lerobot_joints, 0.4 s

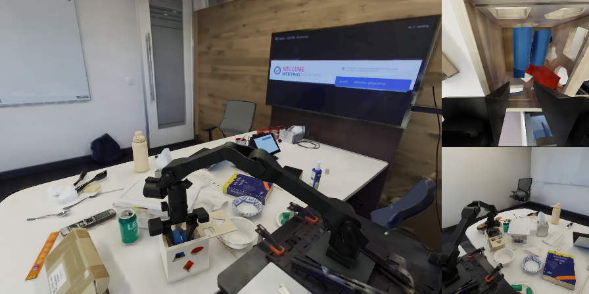R joints 32 152 124 -67 -8 51, 386 272 125, -16 6 -99, -32 -95 -1, 40. Camera -87 566 659, 67 -65 -35, -68 -73 4
{"j1.pos": 32.3, "j2.pos": 152.3, "j3.pos": 123.5, "j4.pos": -67.1, "j5.pos": -7.8, "j6.pos": 50.6, "grip.pos": 46}

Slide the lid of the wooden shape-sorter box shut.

{"j1.pos": 28.4, "j2.pos": 139.3, "j3.pos": 112.0, "j4.pos": -69.7, "j5.pos": -4.3, "j6.pos": 47.0, "grip.pos": 32}
